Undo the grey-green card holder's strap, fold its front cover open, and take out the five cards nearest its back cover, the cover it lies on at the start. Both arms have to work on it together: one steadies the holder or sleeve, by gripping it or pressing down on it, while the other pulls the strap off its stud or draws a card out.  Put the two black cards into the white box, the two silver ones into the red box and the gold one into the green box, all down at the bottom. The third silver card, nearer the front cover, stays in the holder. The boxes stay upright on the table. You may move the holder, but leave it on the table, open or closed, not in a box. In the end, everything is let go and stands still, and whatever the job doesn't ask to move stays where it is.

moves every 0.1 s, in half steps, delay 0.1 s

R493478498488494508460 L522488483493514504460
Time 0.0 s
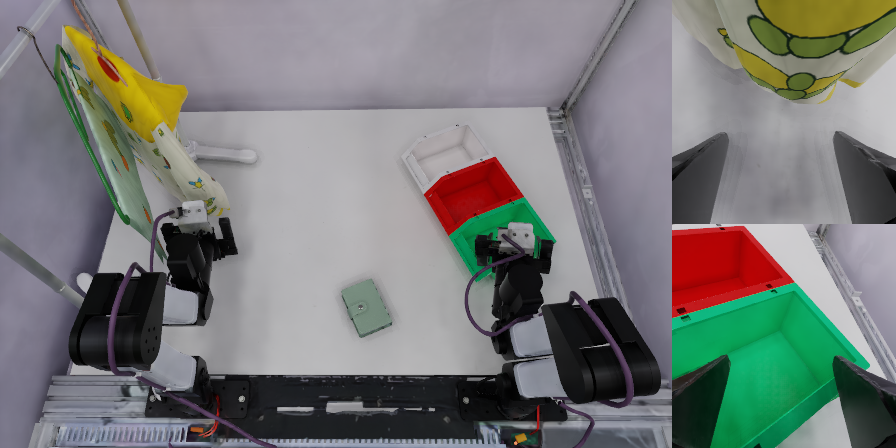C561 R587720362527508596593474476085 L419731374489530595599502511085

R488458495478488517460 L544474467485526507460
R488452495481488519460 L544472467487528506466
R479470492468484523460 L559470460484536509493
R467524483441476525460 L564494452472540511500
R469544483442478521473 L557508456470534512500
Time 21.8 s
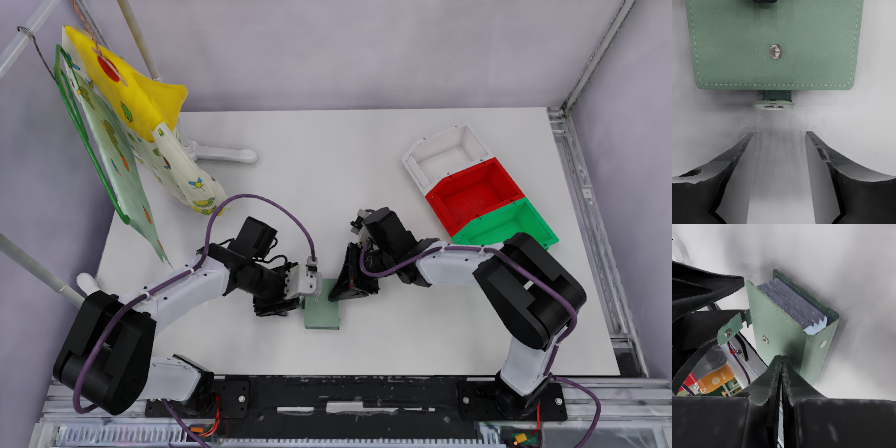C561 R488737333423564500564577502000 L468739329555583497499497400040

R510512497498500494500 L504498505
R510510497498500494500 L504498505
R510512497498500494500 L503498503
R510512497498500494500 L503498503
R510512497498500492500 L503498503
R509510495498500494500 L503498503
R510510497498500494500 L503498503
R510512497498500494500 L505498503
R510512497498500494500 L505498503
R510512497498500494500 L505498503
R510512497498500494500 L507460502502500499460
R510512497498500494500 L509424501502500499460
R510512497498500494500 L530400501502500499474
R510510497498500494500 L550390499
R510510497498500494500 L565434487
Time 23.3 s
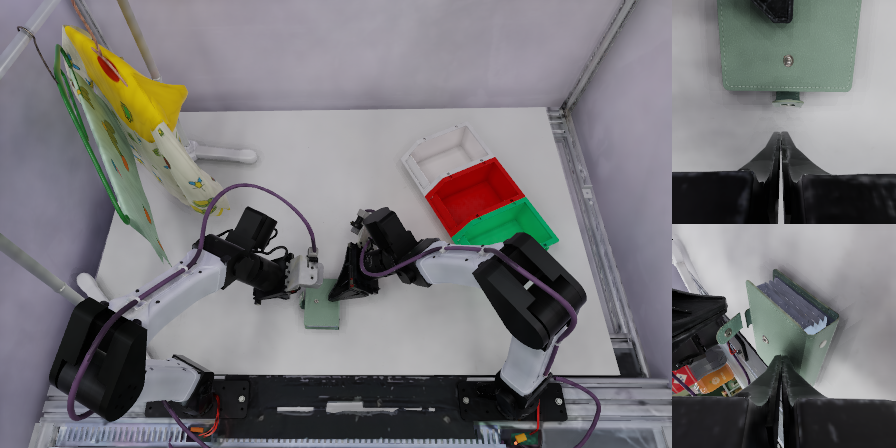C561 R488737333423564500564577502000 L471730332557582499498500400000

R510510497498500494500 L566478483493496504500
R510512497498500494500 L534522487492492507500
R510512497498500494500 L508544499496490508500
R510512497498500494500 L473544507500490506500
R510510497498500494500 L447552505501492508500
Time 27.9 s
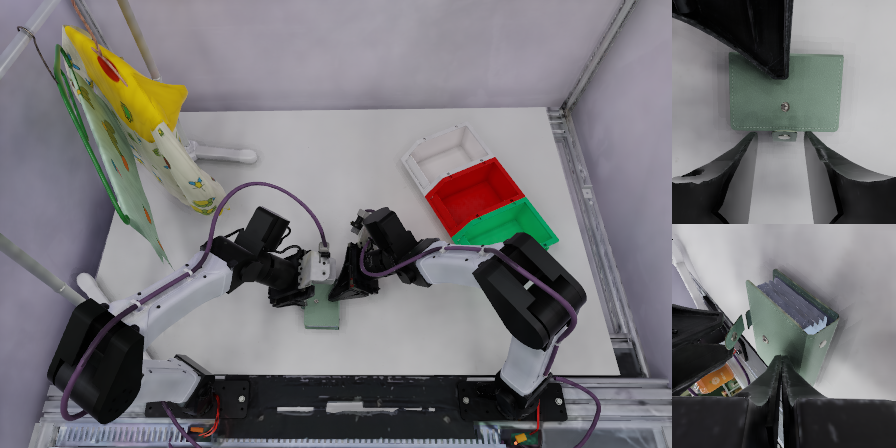C561 R488737333423564500564577502000 L479728331564577499500499400038

R510510497498500494500 L493510492496496508500
R510510497498500494500 L495508491496498506500
R509510495498500494500 L494508489496498506500
R510510497498500494500 L494508489497498505500
R510512497498500494500 L497506490
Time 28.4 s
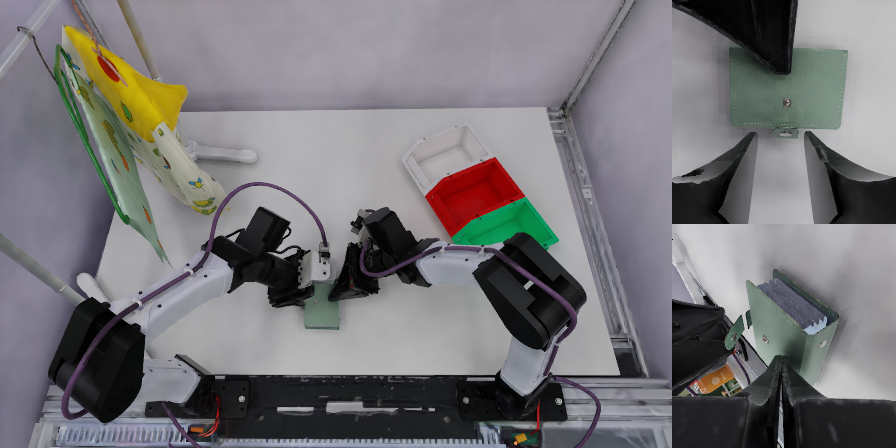C561 R488737333423564500564577502000 L478729331562579500502498400038

R510510497498500494500 L498504492
R509510495498500494500 L496502495
R509510495498500494500 L497502497
R510510497498500494500
R510510497498500494500
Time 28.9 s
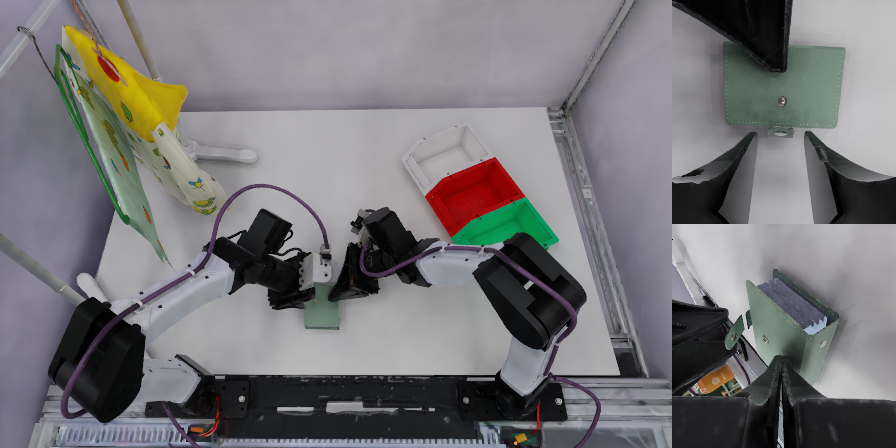C561 R488737333423564500564577502000 L478730330560580499502497400038

R509510495498500494500
R509510495498500494500 L501496502
R510510497498500494500 L501496502
R510510497498500494500 L501496502
R510510497498500494500
R509510495498500494500
R510510497498500494500
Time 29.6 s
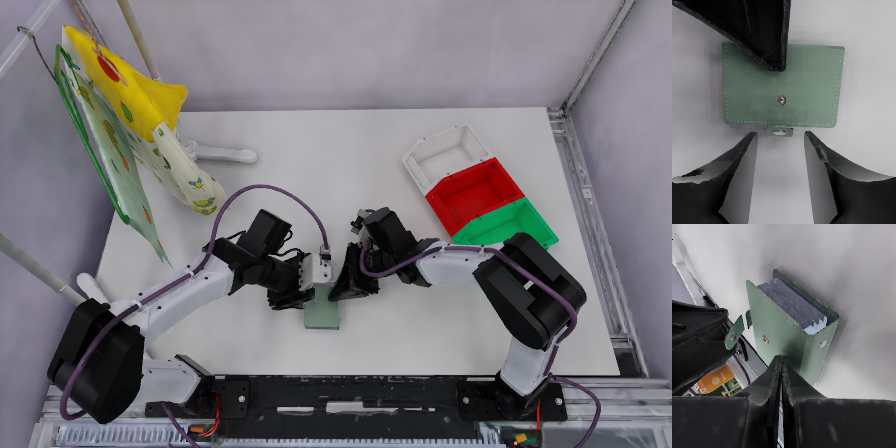C561 R488737333423564500564577502000 L477730330560580500503497400038

R510510497498500494500
R510510497498500494500 L502506499499502509495
R510510497498500494500 L504512499499502517495
R509510495498500494500 L504516501499500523493
R509510495498500494500 L504512507500498519492
R510510497498500494500 L504502513500496513492
R510510497498500494500 L501498510498496507492
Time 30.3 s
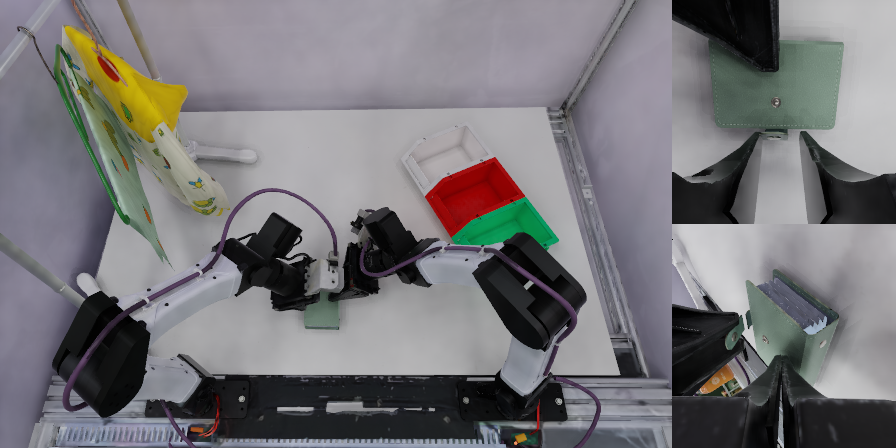C561 R488737333423564500564577502000 L478732329554584499501498400028

R509510495498500494500 L502496506497498505492
R509510495498500494500 L504496505497498503492
R510510497498500494500 L505496503496498501492
R510510497498500494500 L506496500496498501492
R509510495498500494500 L504496501497498499495
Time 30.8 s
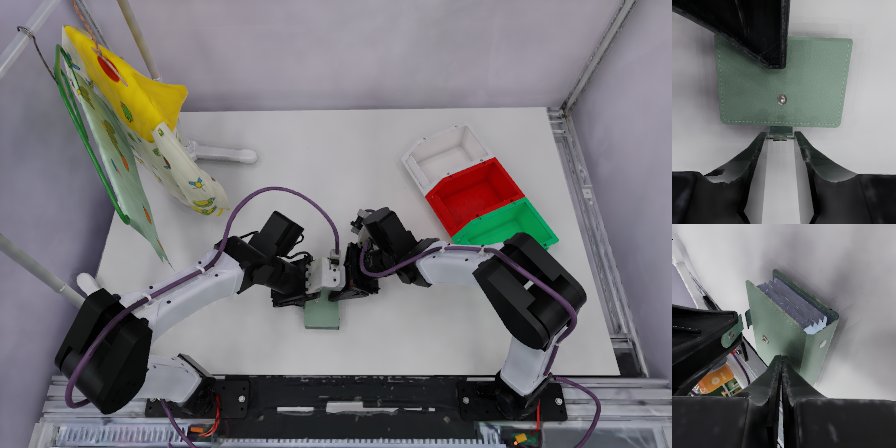C561 R488737333423564500564577502000 L477732330551586500502499400021

R509510495498500494500 L504496501497498499495
R509512495498500494500 L504496501497498497506
R510510497498500494500 L504496501
R510510497498500494500 L504496501
R510510497498500494500 L506496500
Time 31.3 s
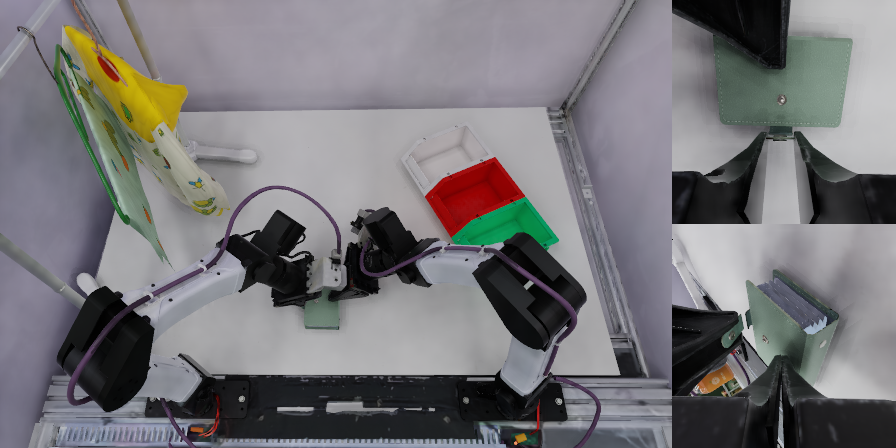C561 R488737333423564500564577502000 L477732330550586499502498400021

R509510495498500494500 L506496498
R510510497498500494500 L506496498
R510510497498500494500 L506496498
R509512495498500494500 L506496500
R509512495498500494500 L506496500
R510512497498500494500 L504496501
R509512495498500494500 L504498501
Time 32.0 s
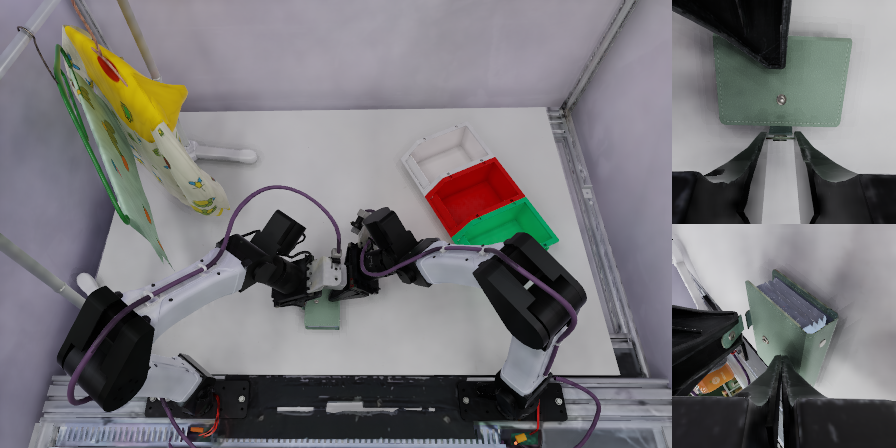C561 R488737333423564500564577501000 L477732330551586499503497400021

R510510497498500494500 L504498501
R510510497498500494500 L504498501
R510512497498500494500 L504498501
R510510497498500494500 L504498501
R510512497498500494500 L496498499501502489500
R510510497498500494500 L487500500502502480500
R510510497498500494500 L479502500503502472500
R508510498500500494500 L473506500507502468500
R508510498500500494500 L468508500507502470500
R507512496500500494500 L466512500507502477500
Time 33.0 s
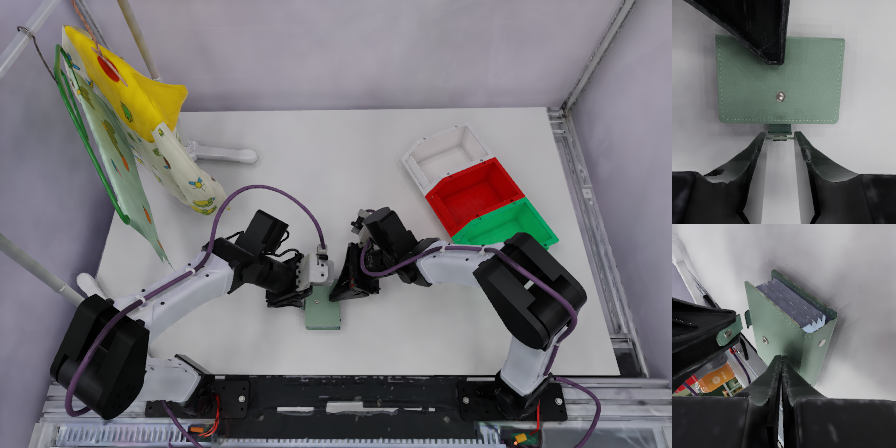C561 R488737333423564500564577501000 L476731330563577497502494400021

R508512498500500494500 L466516500507502483500
R508512498500500494500 L464520499508500485500
R508512498500500494500 L461524498508498487500
R508512498498500494500 L460526498508498487500
R508512498498500494500 L463528497509498495500
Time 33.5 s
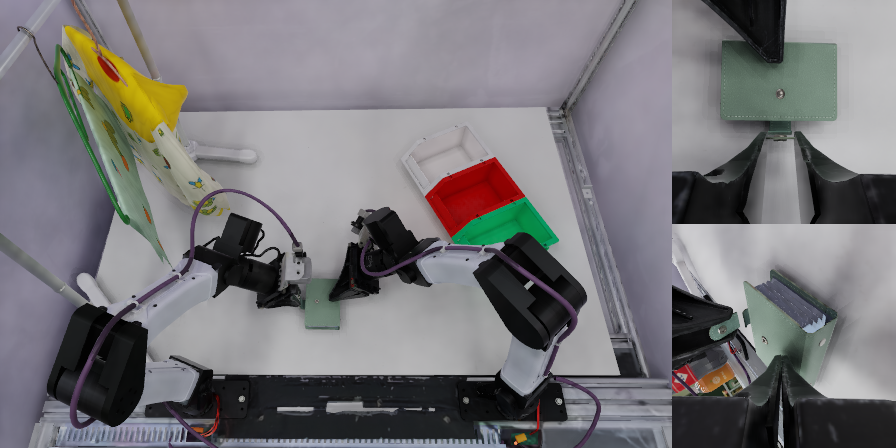C561 R488736333423564500564577501000 L475730330578563496500494400021

R507512496498500494500 L466528498508498504500
R507512496498500494500 L470530497506496511500
R508512498498500494500 L470528497506496513500
R508512498498500494500 L470530497504496513500
R507512496498500494500 L472530497504496513500
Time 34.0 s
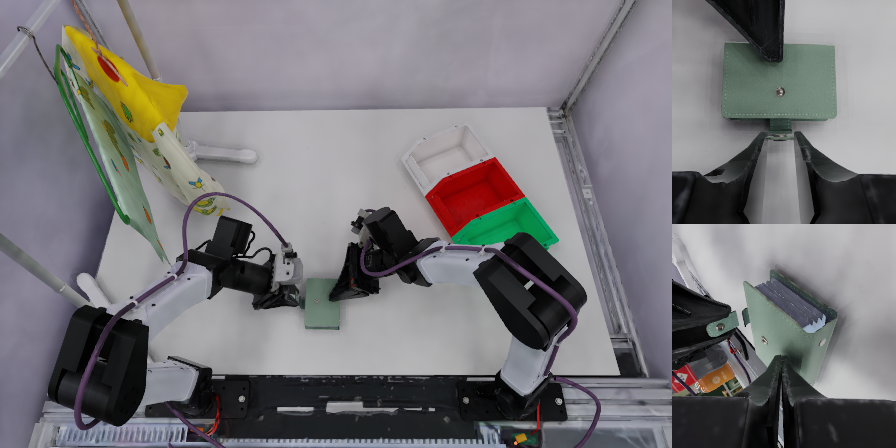C561 R488736333423564500564577501000 L474730330582557497499495400021

R507512496498500494500 L472528497505496515500
R507512496498500494500 L476526497503494516500
R508510498498500494500 L479522499500494515500
R507510496498500494500 L482522497498494513500
R508510498498500494500 L485522499495496512500
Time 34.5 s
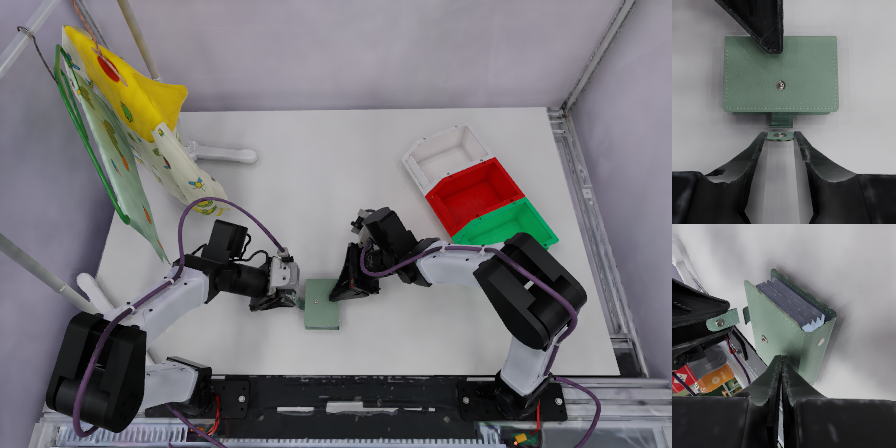C561 R488737333423564500564577501000 L472731330582558499499499400020

R508510498498500494500 L487520498495496512500
R507510496498500494500 L487520498495496512500
R508510498498500494500 L489518497495496510500
R508510498498500494500 L489518497497496509500
R507510496498500494500 L489518499497496509500
R507510496498500494500 L489518497497496509500
R508510498498500494500 L489518497497498509500
R508510498498500494500 L489518497497498509500
R508510498498500494500 L491518497497498509500
R507510496498500494500 L491516497497498509500
R508510498498500494500 L491516497497498509500
R508510498498500494500 L491516497497498509500
R508510498498500494500 L491516499497498509500
R507510496498500494500 L491516499497498509500
R507510496498500494500 L491516499496498508500
R508510498498500494500 L491516499496498508500
R508510498498500494500 L493516498496498508500
R508510498498500494500 L493514498496498508500
R507510496498500494500 L493514498498498507500
R508510498498500494500 L493514498496498508500
R508510498498500494500 L493514498496498508500
R508510498498500494500 L493514498496498508500
R508510498498500494500 L493514498498498507500
R508510498498500494500 L493514498498498507500
R508510498498500494500 L493514498498498507500
R507510496498500494500 L486522496496498501490
R507510496498500494500 L480528496497498497490
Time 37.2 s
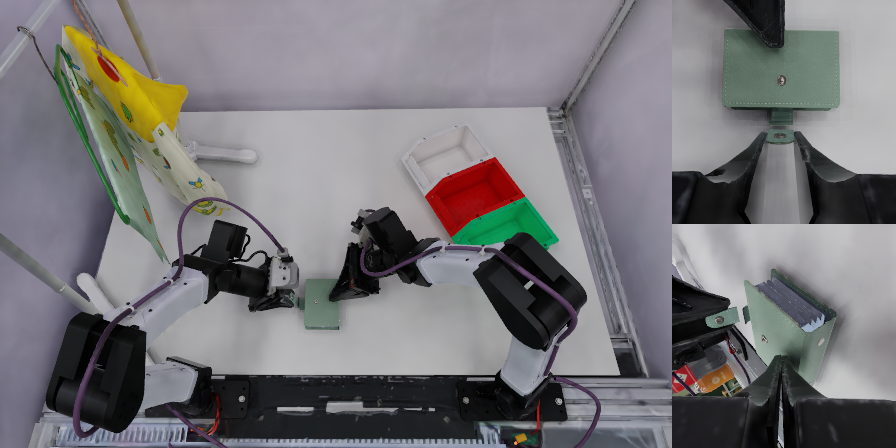C561 R488737333423564500564577501000 L471732330581559500500498400020

R508510498498500494500 L480528496
R508510498498500494500 L478534497497498499490
R508510498498500494500 L479536499499498503490
R508510498498500494500 L476542497497498503490
R507510496498500494500 L476544497499498504490
